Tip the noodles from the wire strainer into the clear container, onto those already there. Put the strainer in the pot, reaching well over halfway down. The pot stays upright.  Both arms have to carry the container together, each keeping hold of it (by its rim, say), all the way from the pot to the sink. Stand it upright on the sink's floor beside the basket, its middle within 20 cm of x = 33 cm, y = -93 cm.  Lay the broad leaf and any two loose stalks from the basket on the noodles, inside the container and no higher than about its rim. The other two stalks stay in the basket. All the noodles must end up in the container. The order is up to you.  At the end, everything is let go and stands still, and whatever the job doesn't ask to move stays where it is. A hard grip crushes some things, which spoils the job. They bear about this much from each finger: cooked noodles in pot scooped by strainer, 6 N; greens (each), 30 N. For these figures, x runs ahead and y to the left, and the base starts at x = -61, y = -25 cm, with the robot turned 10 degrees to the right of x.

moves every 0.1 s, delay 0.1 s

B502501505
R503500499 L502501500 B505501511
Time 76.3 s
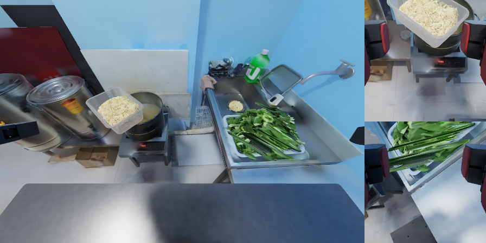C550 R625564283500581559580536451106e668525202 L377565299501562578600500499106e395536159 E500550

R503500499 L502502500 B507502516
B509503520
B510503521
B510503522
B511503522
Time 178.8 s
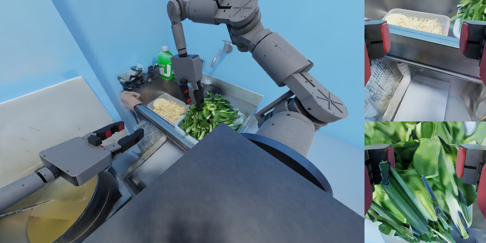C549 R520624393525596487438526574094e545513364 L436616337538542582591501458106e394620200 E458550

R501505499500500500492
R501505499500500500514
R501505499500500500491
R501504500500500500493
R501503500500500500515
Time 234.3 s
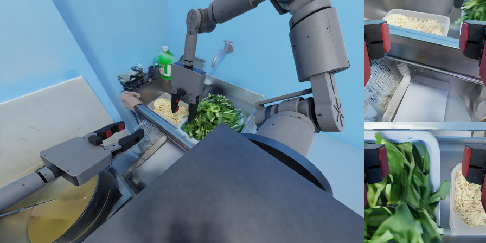C549 R502630376491599488424501564106e562493351 L437616337539542582590501457106e394620200 E458550

R509495491
R509495492499500501500
R509496492498501502500
R510496491
R510496491498500501500
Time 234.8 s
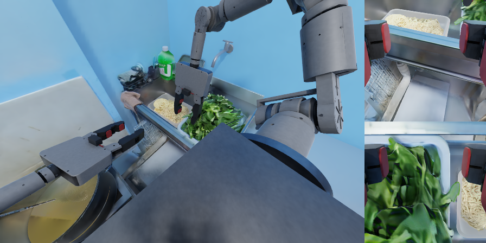C549 R508628370488598485424501565106e570491349 L437616337538542582590501457106e394620200 E458550

R510497492498500502500
R510497491498500502500
R510496492
R509497493499500501500
R509498492498500502500
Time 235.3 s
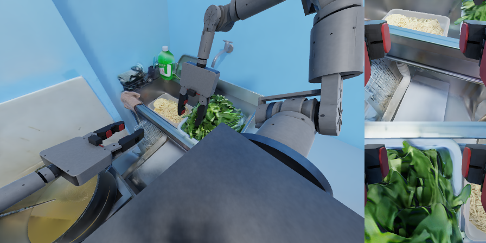C549 R512626366486597482424501565106e578490348 L437616337538542582590501457106e394620200 E458550

R510498491
R510498491498500501500
R510498491
R511498491498500501500
R511498491498500502500
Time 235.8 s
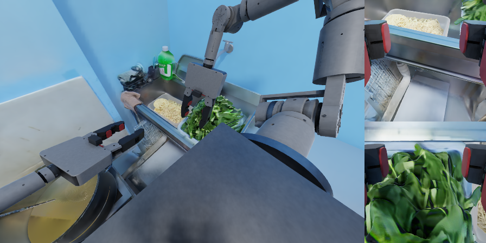C549 R518625361484596479424501565106e586490347 L437616337538542582590501457106e394620200 E458550

R508499493
R507499494
R510499492499500501500
R511499491498500502500
R511499491
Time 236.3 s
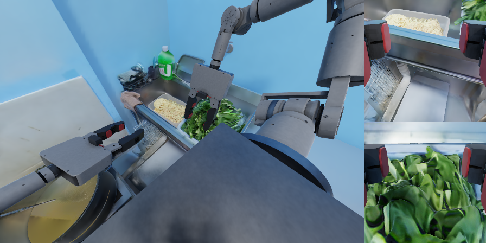C549 R523625357481595477424501565106e594491345 L437616337538542582590501457106e394620200 E458550

R511499491498500501500
R510499491
R507499494499501501500
R508499494499500502500
R510499492
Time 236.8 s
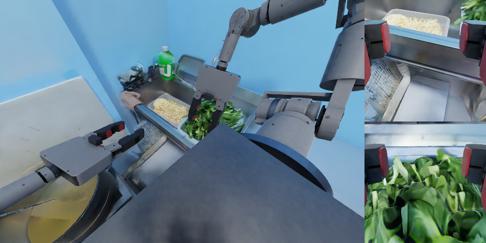C549 R528624353479594474424501565106e602493343 L437616337538542582590501457106e394620200 E458550

R510499491499500501500e513502493
R511499491498500501500
R511499491498500502500
R510499491
R507500494499500501500
